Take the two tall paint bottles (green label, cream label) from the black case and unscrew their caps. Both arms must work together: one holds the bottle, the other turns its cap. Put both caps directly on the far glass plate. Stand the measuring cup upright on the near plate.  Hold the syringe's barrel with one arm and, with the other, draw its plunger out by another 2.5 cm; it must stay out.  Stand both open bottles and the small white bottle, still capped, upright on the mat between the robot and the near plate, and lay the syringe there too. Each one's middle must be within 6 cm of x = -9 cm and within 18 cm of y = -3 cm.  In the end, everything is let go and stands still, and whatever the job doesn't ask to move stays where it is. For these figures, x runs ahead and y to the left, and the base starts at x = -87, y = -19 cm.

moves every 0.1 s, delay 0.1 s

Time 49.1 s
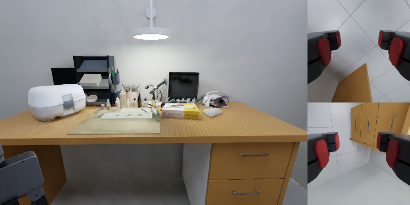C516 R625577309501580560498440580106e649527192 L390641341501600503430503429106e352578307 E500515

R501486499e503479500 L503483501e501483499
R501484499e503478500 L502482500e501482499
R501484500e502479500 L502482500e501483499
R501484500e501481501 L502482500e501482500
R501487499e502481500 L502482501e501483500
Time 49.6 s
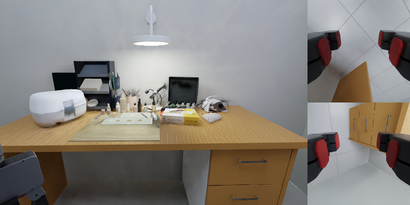C515 R625574307501580560498440580106e648525191 L389639340501600503430503429106e351575305 E500515

R502484499e502479500 L502481501e501482500
R501484499e501480500 L502482501e501482500
R501486499e503480500 L503483500e501483499
R501484499e503479500 L503481500e501482499
R501484500e502480501 L502482501e501483500
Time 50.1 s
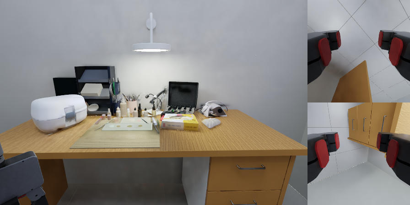C515 R627574310500580560497440580106e652525194 L392639340501600503431503428106e353575305 E500515

R501486500e502479500 L502483501e501484499
R501484499e502478500 L502482500e501482499
R501484499e502480500 L502481501e501482500
R501484499e501481501 L502482500e501483500
R501486499e502480500 L502483500e501484499
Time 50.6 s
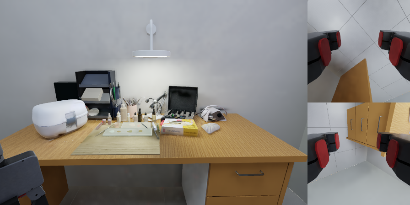C516 R626574307500580560497440580106e650524191 L390638338501600502431502428106e352574303 E500515

R502484500e502479500 L502481501e501482500
R501484499e502480501 L502481501e501482500
R501486499e503480500 L503483500e501483499
R501485499e502479500 L503482500e501482499
R501484499e502480500 L502482501e501483500
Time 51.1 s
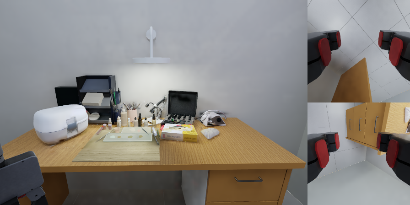C515 R628574306500580560496440580106e652524190 L392639336500600502431502428106e354575302 E500515

R501484500e501481501 L502482501e501483500
R501486499e502480500 L502482501e501483499
R501484499e502480500 L502481501e501482499
R501484499e501481501 L502482500e501483500
R502486499e502480500 L502483500e501484499
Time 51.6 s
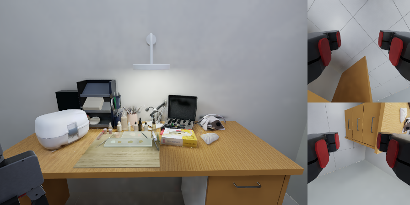C515 R627576307501580560497440580106e651526190 L392640338501600503430502428106e353576304 E500515

R502484499e502479500 L502482500e501482499
R501484499e502480501 L502482501e501482500
R500486500e503480500 L503483501e502483500
R501485499e502478500 L502481500e501482499
R501484499e502480500 L502481500e501482500
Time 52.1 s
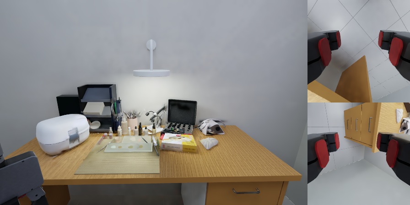C516 R625574305501580560497440580106e649524189 L390639336501600502431502428106e351575302 E500515

R501484500e501481501 L502482501e501482500
R501486500e502480501 L503483501e501483500
R501484499e502479500 L503482501e501482500
R501484499e501481501 L502482500e501482500
R501486499e502480500 L502482501e501483499
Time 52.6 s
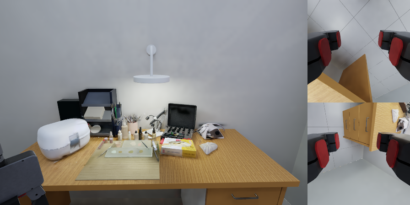C515 R627573307500580560497440580106e652523190 L392637336501600503431503428106e354573301 E500515

R502484499e502479500 L502481501e501482499
R502484500e502480501 L502482500e501483500
R501486499e503479500 L502483500e501484499
R501484499e502479500 L502482501e501482499
R501484499e502480500 L502482501e501482500
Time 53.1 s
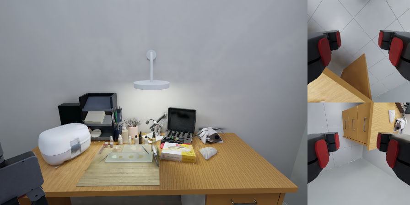C516 R627570308501580560498440580106e651521192 L392635340501600503430503428106e353571305 E500515

R501486499e503479500 L502482501e501483499
R501484500e503478500 L502481500e501482499
R501484500e502479500 L502482500e501483500
R501486499e503479499 L503483500e502484499
R501484499e503478499 L503482501e501482499
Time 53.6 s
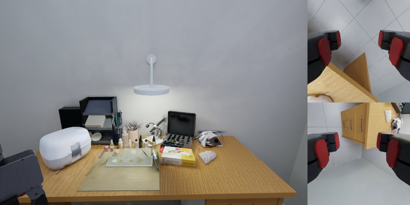C515 R627573306500580560497440580106e651524190 L391637337500600502431502428106e353574303 E500515

R501484499e502479500 L502482501e501482499
R502490499e502487500 L502488500e501488500
Re503493500 L502495500e501496499
R501502499e503495499 L502498501e502499499
Re502496501 Le501499500
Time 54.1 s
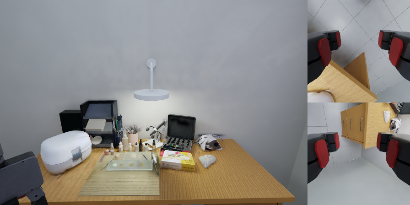C516 R626577302501580560498440580106e649527186 L391642337500600502430502429106e352577303 E500515

R501502500e501499501 L502500501e500500500
R501502500e501499501 L502500500e500500500
R501502500 L502499500
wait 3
R500493500e500493500 L501493500e500493500
R500486500e500486500 L500486500e500486500
R500484499e501482499 L500483500e500483499
R500482500e501480499 L500482500e501482499
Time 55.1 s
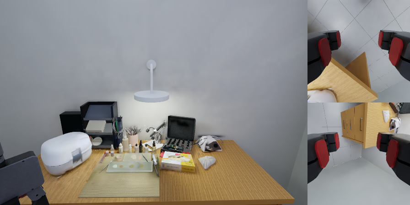C515 R628575308500581559497441581106e653524193 L392639337501600502431502427106e354575302 E500515

R500481500e501481500 L500482500e500482500
R500484500e502481499 L500482500e500482499
R500482500e501480499 L500481500e501481499
R500482500e501481499 L500482500e501482500
R499484500e502481499 L500483500e501483499
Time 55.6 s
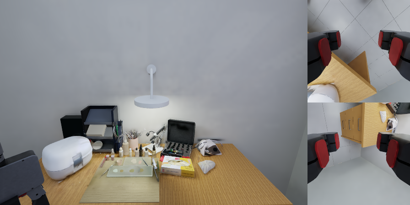C515 R625573304501580559499441580106e648523188 L390637337501600503430503429106e351573303 E500515

R500482500e502479499 L500482500e501482499
R500482500e501481499 L500483500e500482499
R500482500e500482500 L500483500e500482500
R500484500e501481499 L500483500e501483499
R500482500e501480499 L500482500e501482500
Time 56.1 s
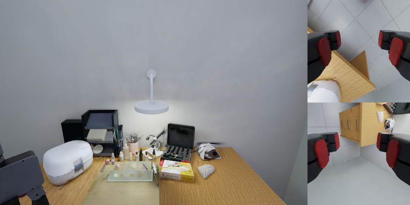C515 R626574307500581559497441581106e651524191 L391638336501600502431502427106e352575301 E500515

R500482500e501481500 L500482500e500482500
R500484500e502481499 L500483500e500482499
R500482500e502480499 L500481501e501481499
R500482500e501481500 L500482500e501482500
R500483500e502480499 L500483500e501483499
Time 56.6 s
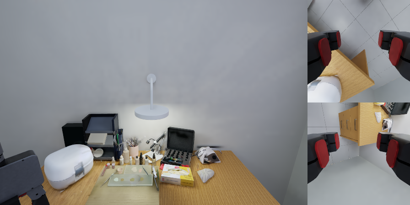C515 R627573306500580559498441580106e651523191 L392637337501600503431503428106e353573302 E500515

R500482500e501479499 L500482500e501482499
R500488500e501486499 L500488500e500487499
R500494500e500494500 L500495500e500494500
Re500498500 Le500499500
Re501499500 Le500499500
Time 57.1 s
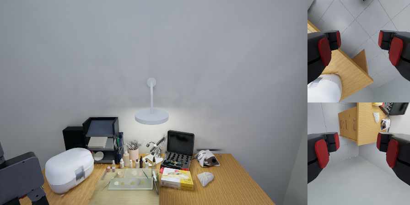C515 R626579303501581559498441581106e649528187 L391643337501600502430502429106e352579303 E500522

Re501499500 Le500499500
Re500499500 Le501500500
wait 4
E500673
E500673
E500626
E500556
E500512
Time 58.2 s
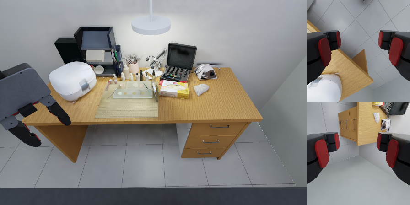C547 R626570302500581559497441581106e650519186 L391634333501600502431502428106e352570299 E500548

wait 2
B505502497
B510503495
B514505493
B517506491
B519507490
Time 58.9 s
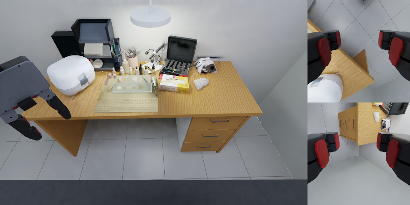C550 R624569303500581559498441581106e649519187 L389633335501600502431502428106e351569301 E500550

B519507490
B519507490
B519507490
B519507489
B519507489
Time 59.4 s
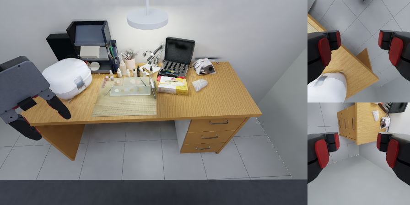C550 R623568302501581559498441581106e646517186 L388632336501600502430502429106e350568302 E500550

B519507489
B519507489
B519507490
B519507490
B519507490
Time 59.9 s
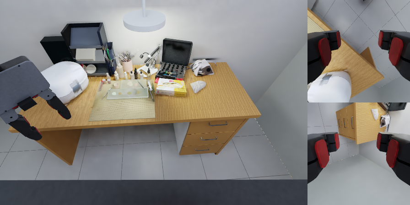C549 R628567304500581559497441581106e653517189 L393631335501600502431502428106e354567300 E500550

B519507489
B519507489
B519507489
B519507489
B519508490
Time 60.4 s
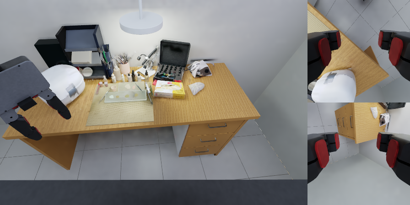C550 R626570303500581559497441581106e650519188 L391634335501600502431502428106e352570300 E500550

B519508490
B519508489
B519507489
B519507489
B519507489
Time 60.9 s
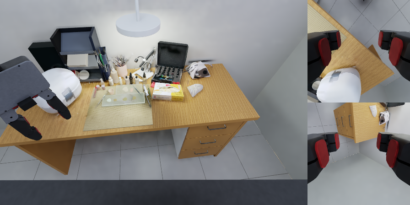C551 R627570298501581559498441581106e650519182 L392634332501600502430502428106e353570297 E500550

B519507490
B519507490
B519507490
B519507489
B519507489
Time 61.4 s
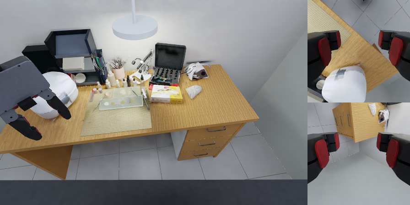C549 R629566304500581559497441581106e654515188 L394630334501600502431502428106e356566299 E500550

B519507489
B519508489
B519508489
B519508490
B519507490
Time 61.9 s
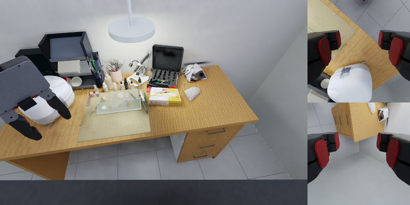C550 R627566302500581559497441581106e652516186 L392630333501600502431502428106e354566298 E500550

B519507490
B519507489
B519507489
B519507489
B519507489
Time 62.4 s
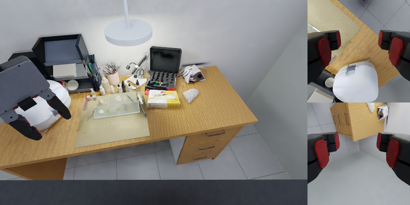C550 R627570302501581559498441581106e651520186 L392634336501600502430502428106e353570301 E500550

B519507489
B519508490
B519508490
B519508490
B519507490
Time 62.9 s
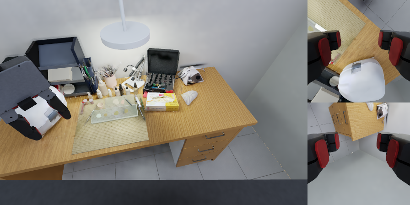C550 R627572301501581559498441581106e651521185 L392636335501600502430502429106e354572301 E500550

B519507489
B519507489
B519507489
B519508489
B519508489
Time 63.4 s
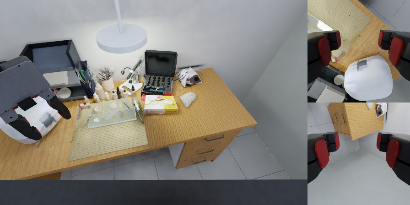C549 R629568303501581559498441581106e653518187 L394632336501600502430502428106e356569302 E500550

B519508490
B519507490
B519507490
B519507489
B519507489
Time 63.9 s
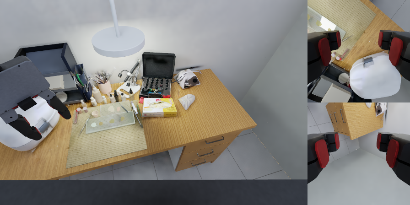C549 R625567304500581559498441581106e649517188 L390631336501600502430502428106e351567301 E500550

B518507489
B518508489
B518508490
B519508490
B519507490
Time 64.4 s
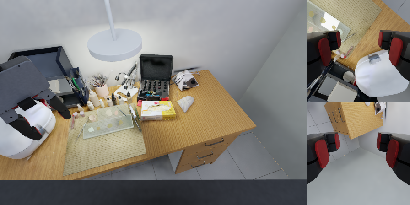C549 R625570305501581559499441581106e647519188 L390634340501600502430502429106e351570306 E500550

B519507489
B519507489
B519507489
B519507489
B519508489
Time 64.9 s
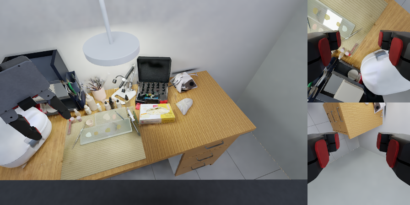C550 R630569298501581559498441581106e653519182 L395633332501600502430502429106e356569297 E500550

B519508489
B518508490
B518507490
B518507490
B519507489
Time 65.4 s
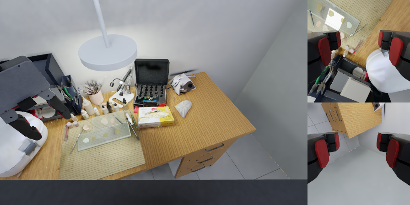C550 R626573303500581559498441581106e649522187 L390637335501600502430502428106e352573301 E500550

B519507489
B514506492
B509504495
B505503497
hold
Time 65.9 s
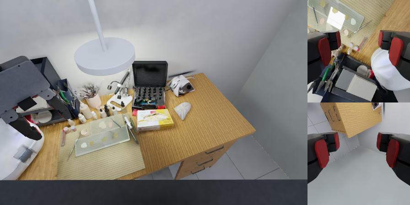C549 R624568302501581559498441581106e648517186 L389632334501600502430502428106e350568299 E500550

hold
hold
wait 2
L503502505500499500500
L505506509501497500500
L510513520502494499500e498497499
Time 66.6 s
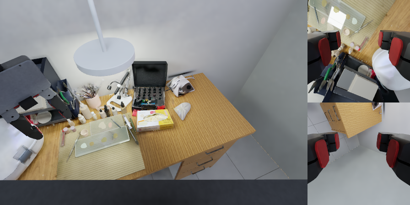C549 R624568301501581559498441581106e648517186 L390633336501600503432503427106e352569300 E500550

L515520528503492499500e501499502
L520526537504489499500
L522529543504488498500
L524530545504488498500
L524531545504487499500
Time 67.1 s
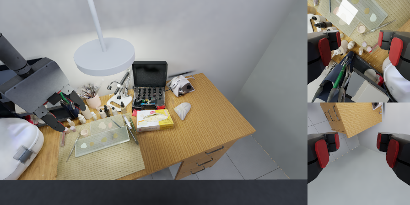C549 R624568301500581559498441581106e648517185 L401646356503599510447510416106e357572303 E500550

L521527539504489499500
L518522533503491499500
L512515523502494499500
L507509514501496499500
L503504506
